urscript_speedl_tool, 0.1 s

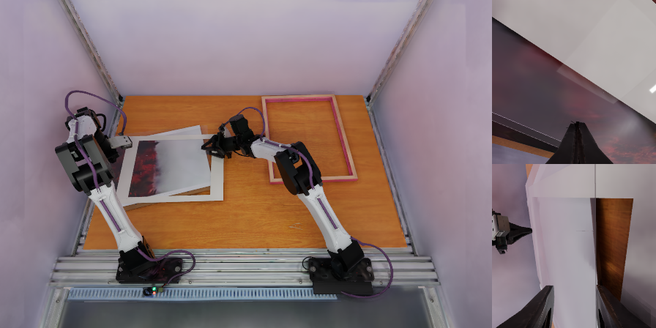R -151 938 617, -90 42 6, 42 91 -1, 29. L -517 946 571, -1 100 1, 60 1 -80, 0. Camera 967, 1 86 51, 100 -1 0

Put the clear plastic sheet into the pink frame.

speedl(in_tool([-0.001, -0.036, -0.015, 0.25, 0.00, 0.08]), a=5) # right
rq_move(173) # right
speedl(in_tool([-0.006, -0.004, -0.002, 0.00, 0.00, 0.00]), a=5) # left
rq_move(255) # left
